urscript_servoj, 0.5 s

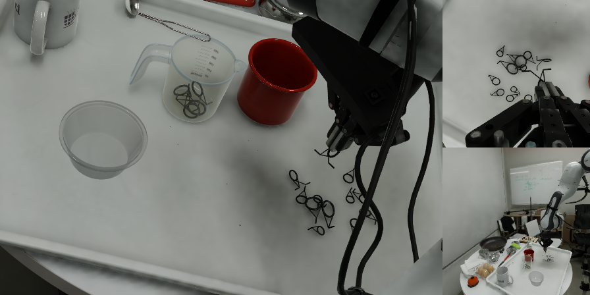R joints 12 22 -15 -141 19 163 32, 472 -45 104, 2 1 -100, 77 64 2, 3. Camera -93 177 705, 64 -11 -76, 14 -95 26
servoj([0.2137, 0.3853, -0.2558, -2.4652, 0.3399, 2.8472, 0.5505])
rq_move(247)

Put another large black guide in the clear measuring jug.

servoj([0.2560, 0.4122, -0.2846, -2.4138, 0.3049, 2.8026, 0.6070])
rq_move(255)
